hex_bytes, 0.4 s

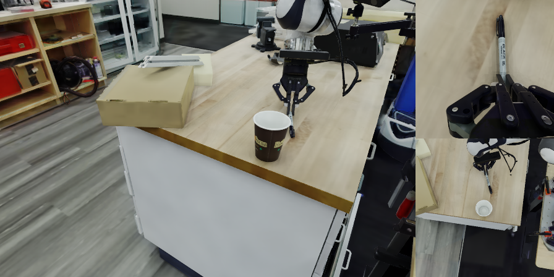R 258 417 758, -10 86 -50, -98 0 20, 10. Camera 435, -1 56 83, 100 1 0

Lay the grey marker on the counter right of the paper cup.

85A8007618008008004A7
